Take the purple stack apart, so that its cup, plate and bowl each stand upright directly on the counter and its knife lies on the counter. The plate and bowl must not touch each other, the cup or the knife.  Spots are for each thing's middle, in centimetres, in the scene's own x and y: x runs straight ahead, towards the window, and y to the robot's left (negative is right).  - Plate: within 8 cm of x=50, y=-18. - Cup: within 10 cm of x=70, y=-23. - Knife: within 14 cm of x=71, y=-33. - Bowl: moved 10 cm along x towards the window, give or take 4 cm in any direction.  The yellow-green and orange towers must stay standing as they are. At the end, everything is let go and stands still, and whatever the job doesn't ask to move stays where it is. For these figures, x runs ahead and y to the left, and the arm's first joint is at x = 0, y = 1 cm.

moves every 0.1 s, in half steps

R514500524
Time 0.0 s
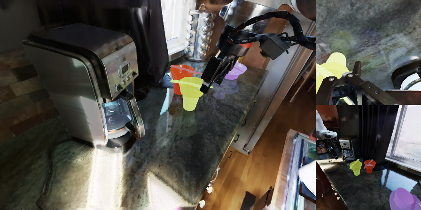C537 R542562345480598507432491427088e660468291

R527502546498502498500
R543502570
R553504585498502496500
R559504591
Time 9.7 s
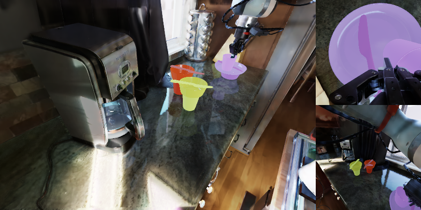C537 R615585469490599494418489444003e625483357

R502416500
R504432500
R506454500
R508480500
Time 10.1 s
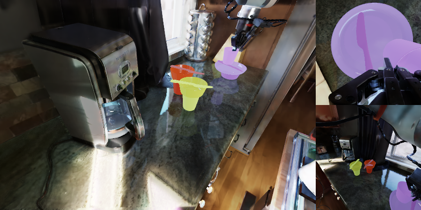C537 R615575469489599495419489443003e626481355

R510496500496504496497
R510500500496504496497
R508500504
R506500506
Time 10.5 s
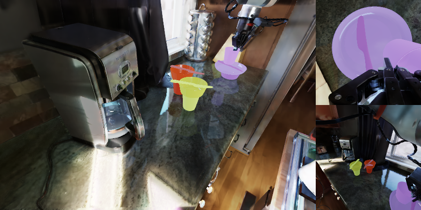C537 R616575468490599494418489444003e626481355

R502500506
R500502506
R500504506
R500504504
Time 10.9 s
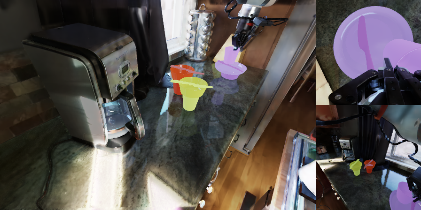C537 R616575468491599493417489445003e626482356

hold
hold
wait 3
R474498494
R448498493
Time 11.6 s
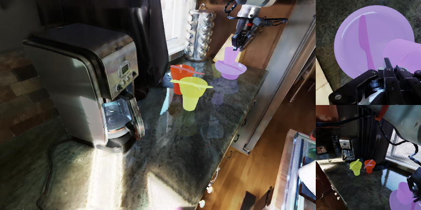C537 R615575469491599494417489445003e626482356

R418498489
R400500487
R396500487
R398502489
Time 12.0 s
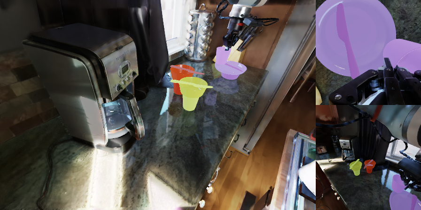C537 R601575467491599493418488444003e623482355

R402504493
R404506495
R434508499
R434514499
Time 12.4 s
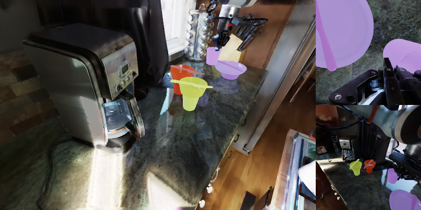C537 R588575465491599493418488444003e619483355

R430518499
R416522497
R432518501
R428526501
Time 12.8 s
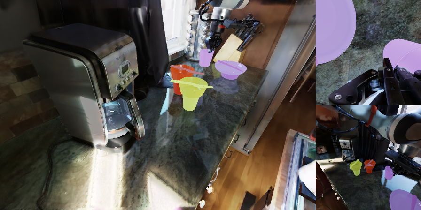C537 R578577463491599492418488444003e616485356

R426532503
R416540503
R412552505
R414560507
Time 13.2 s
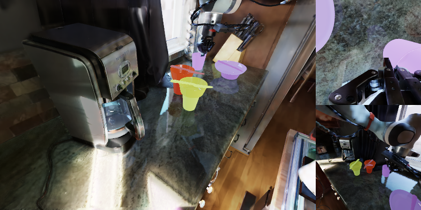C537 R567583462492599491418488444003e612488357

R424560509
R442550511
R458544510504502502497
R470540512504502504497
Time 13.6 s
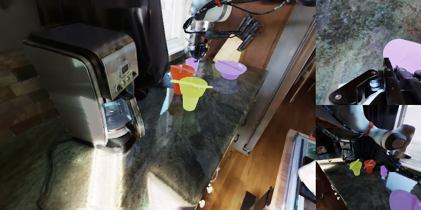C537 R560590461493599491418490444003e608493359

R474536512506502504497
R476534510506502504497
R478526508504502506497
R480522506504502506497
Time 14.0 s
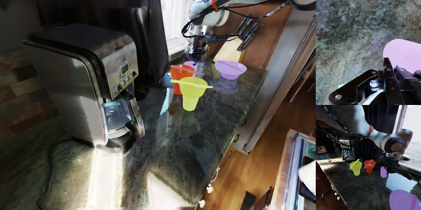C537 R559595462494599492418490444003e607494360

R482520506504502506497
R482520506504502506497
R482520504504502506497
R482520504504502506497
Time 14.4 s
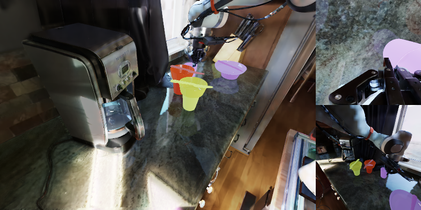C537 R559597462494599492418491444003e606495361

R482518504504502506497
R482514504504502506497
R484510504504502506497
R484508504504502508497
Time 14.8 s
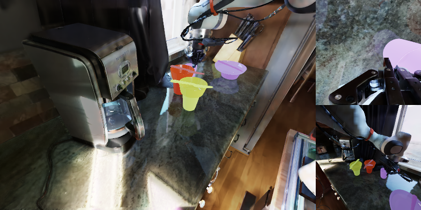C537 R559598462494600492418491444003e606496361

R484508502504502508537
R484508502504502508537
R488508498502502506535
R494506496500502504525
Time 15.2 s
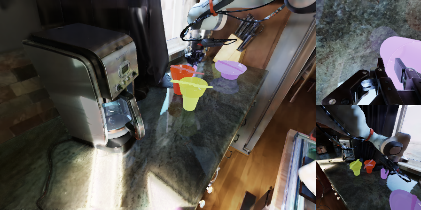C537 R557599463492599493417490445028e606496361

R498502496500500502516
R500500498500500500507
hold
hold
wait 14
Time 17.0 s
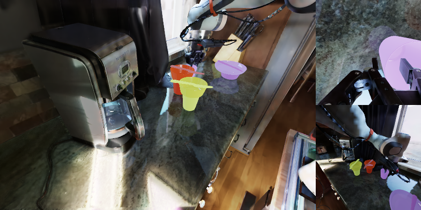C537 R557599463491599494417489445040e606496361

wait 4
R506474500500498500500
R508448502500494498500
R518406504502490496500
R526374508502486496500
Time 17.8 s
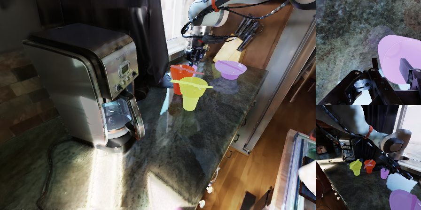C537 R557592463492600494418490443040e607493360

R550384515504486496500
R572410521504486496500
R588440523502486494500
R598470521500486494500
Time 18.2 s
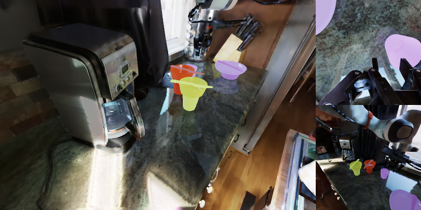C537 R566577465494600496422493438040e612488357

R600486519500486494500
R600494517500486496500
R574496509500488496500
R572492509502490496500
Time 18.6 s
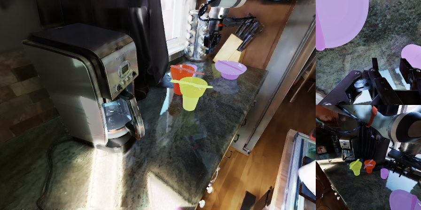C537 R580575469496600497424494435040e616486357

R576490509502488496500
R588488513502488496500
R570490511502490498500
R576490511502490498500
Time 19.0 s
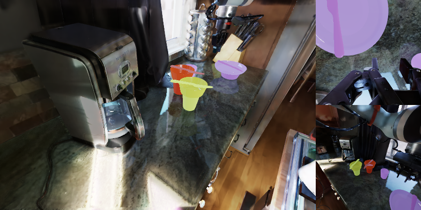C537 R591574470497600497427496432040e619485357

R580490513502488498500
R590490515504488496500
R570492513504490498500
R566492513504490498500
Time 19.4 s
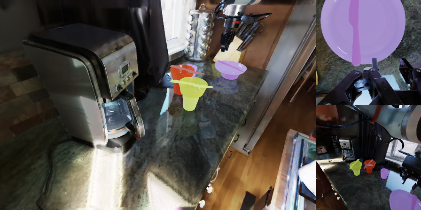C537 R602573472498600498429497429040e622484357

R560492513504490498500
R558492515504490498500
R554492515504492498500
R546494515504492498500
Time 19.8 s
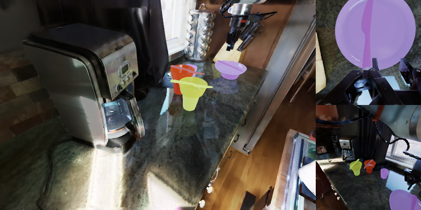C537 R610572473499600498432498427040e625483357

R534496512504494498500
R528496512504494498500
R524496510504494498500
R524496512504494498500
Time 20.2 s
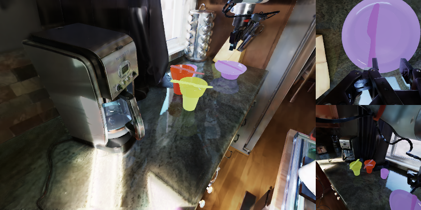C537 R614571473499600498433498426040e626483357

R526496512504494498500
R528496512504494498500
R528496512504494498500
R522498512
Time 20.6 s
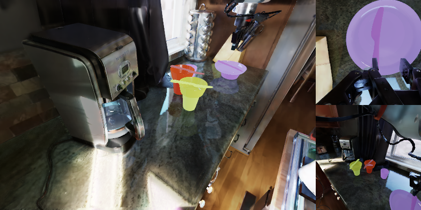C537 R617571474500600499433499425040e626483357

R514498510
R510498510
R508498510
R508498510
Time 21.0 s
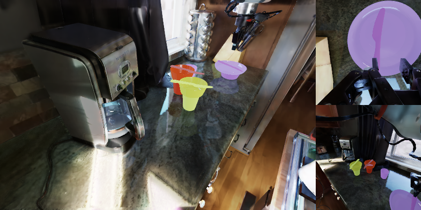C537 R617571474500600499434499425040e626483357

R508498510
R506498510
R504500508
R502500506
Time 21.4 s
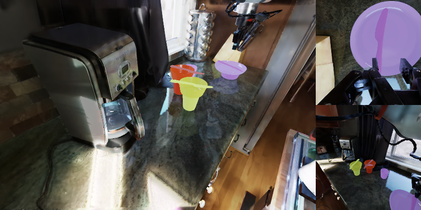C537 R618571475500600500435500424040e627483357

hold
hold
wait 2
R496524502502500502500
R494548506502502504500
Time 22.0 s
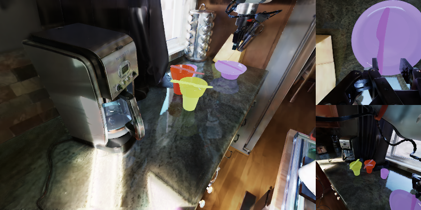C537 R618572475500600501435501424040e626483357

R488574508504502508500
R482592510506500510500
R476590512504500512500
R478588512504502512500
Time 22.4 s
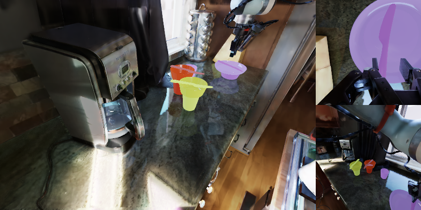C537 R618583476499600504435502424040e626484358

R480580514504502512500
R482572514502502510500
R484566512502502508500
R484560512500502508500
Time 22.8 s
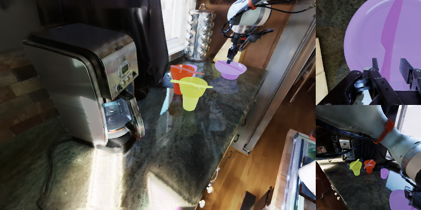C537 R617593477497600506435502424040e625486361

R484556510500502508500
R486540510500502508500
R488524510500502506500
R488512510500502506460
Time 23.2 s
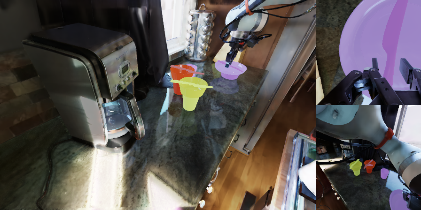C537 R616599477497600506435502424039e624488363

R488506508500502506460
R488506508500502506462
R488506508500502506472
R490506508498502506482
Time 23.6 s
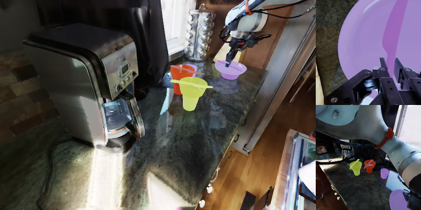C537 R615599477495600506435501424017e624488363

R494504508498500504483
R496504506498500502483
R498504504
R498504502
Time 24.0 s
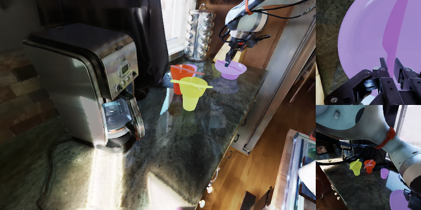C537 R615599479494600506434501425017e625489363

R498504498
R500504496
R500486496
R500468494
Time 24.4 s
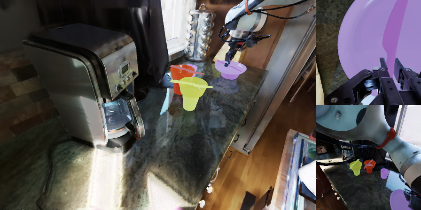C537 R615599479494600506435500424017e625489364

R500442496
R502416496
R504424494
R508440490
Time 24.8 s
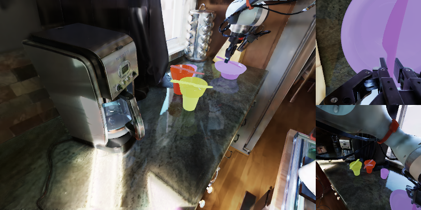C537 R613592480492600505435499424017e625488363

R512462486
R514476486
R512484486
R508488488
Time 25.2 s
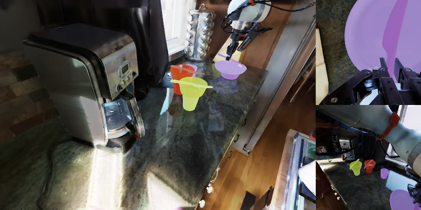C537 R615589480493600505435499424017e626487362

R504494488
R500498490
R498500494
hold
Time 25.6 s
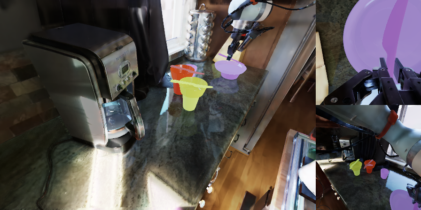C537 R615588478494600505435499424017e626486361

hold
R500502504
R500502504
R500500506
R500500506
R500500506
R500500506
R500500506
R476500508502504500490
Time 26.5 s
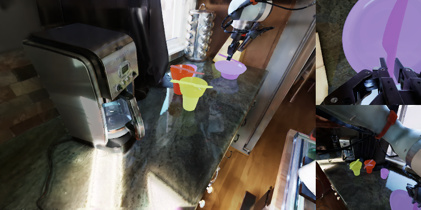C537 R615588478494600505434499425017e626486360

R454500513500508498490
R426500517498512498490
R408500521498516496490
R410504523496516496490
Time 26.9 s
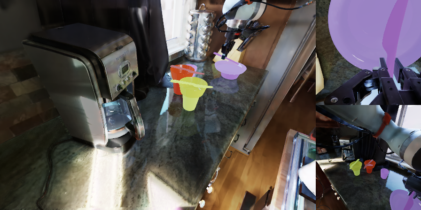C537 R605586479494600506430500429017e623487360

R412508525494516496490
R414510525492518494490
R418510527492518494490
R412512527490518494490
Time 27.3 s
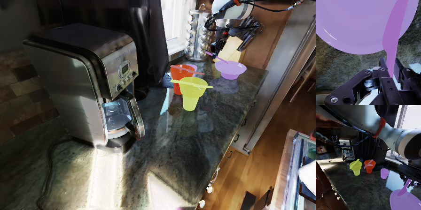C537 R591586480496600505424501436017e617491363

R408514527490518494490
R412516527492518494490
R416534529492516494490
R420554527492516494490
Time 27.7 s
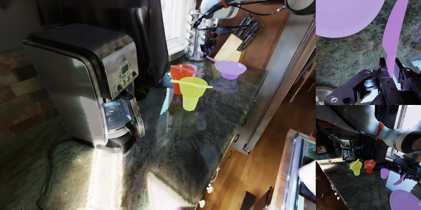C537 R578587483498600503418501443017e612498367

R430562525492514496490
R450582521492510496490
R468590516494506498490
R480588512494502500490
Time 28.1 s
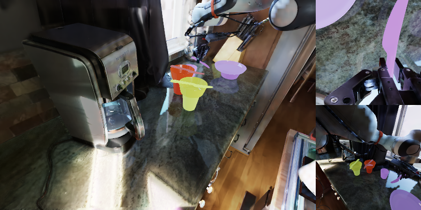C537 R571597484501600501415501447017e608507371

R486568510
R488556512
R488548512
R488544510
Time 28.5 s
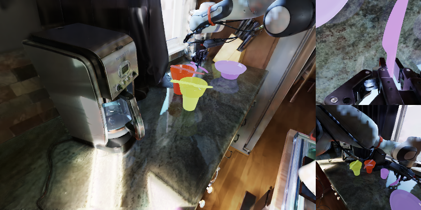C537 R571604484502600500415502447017e607512373

R488542510
R490534510
R490532508
R490532508
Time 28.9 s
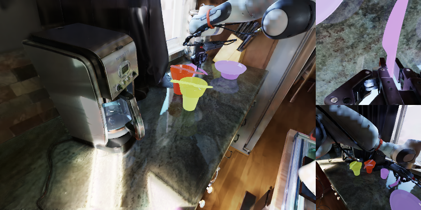C537 R571607485503600501416503447017e606513373

R490532508
R490532508
R490532506
R490528506498502506490
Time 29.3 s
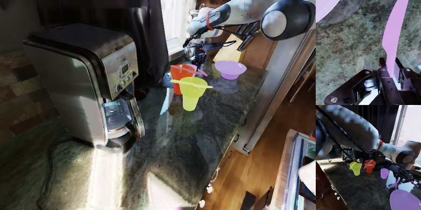C537 R571610485503600501416503447017e606514374

R490526506498502506490
R490522506498502506490
R490520506498502506490
R490518506498502506523
